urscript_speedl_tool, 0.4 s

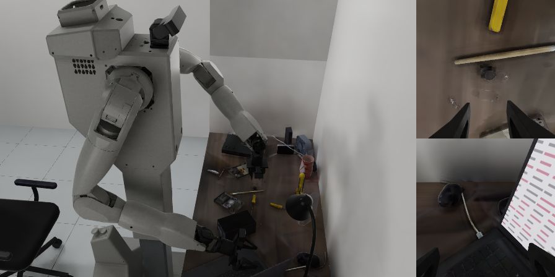R 175 1219 982, 93 35 -10, -11 0 -99, 89. L 236 1261 1501, 0 100 1, -100 0 0, 36. Base. Camera 1334, 0 56 83, 100 0 0

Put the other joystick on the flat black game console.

speedl(in_tool([0.000, 0.000, 0.000, 0.00, 0.00, 0.00]), a=5) # right
rq_move(3) # right
speedl(in_tool([0.011, 0.004, 0.029, 0.00, 0.01, 0.00]), a=5) # left
rq_move(150) # left
set_base([0.000, 0.000, 0.000])
